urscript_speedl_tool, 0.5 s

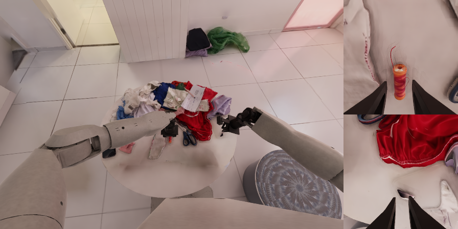R 298 789 316, -34 94 5, 14 0 99, 17. L -28 863 303, 0 100 -10, 100 0 -1, 35. Base. Head 0 62. Camera 894, -2 88 47, 100 2 0

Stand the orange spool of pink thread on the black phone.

speedl(in_tool([0.000, 0.000, 0.000, 0.00, 0.00, 0.00]), a=5) # right
rq_move(201) # right
speedl(in_tool([0.011, -0.002, 0.018, 0.01, 0.02, 0.01]), a=5) # left
rq_move(156) # left
set_base([0.000, 0.000, 0.000])
set_head([0.00, 0.00])
